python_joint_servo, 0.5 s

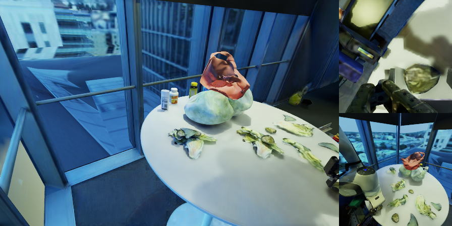R joints -5 11 -5 -167 34 176 11, 298 -102 14, 1 0 -100, 80 60 1, 76. Camera 312 557 444, 73 -48 -48, -53 -85 5
arm.servo_j([-0.081, 0.195, -0.087, -2.921, 0.591, 3.072, 0.186])
arm.gripper.move(0.076)

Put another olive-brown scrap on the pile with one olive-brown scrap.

arm.servo_j([-0.050, 0.220, -0.122, -2.892, 0.567, 3.054, 0.207])
arm.gripper.move(0.053)
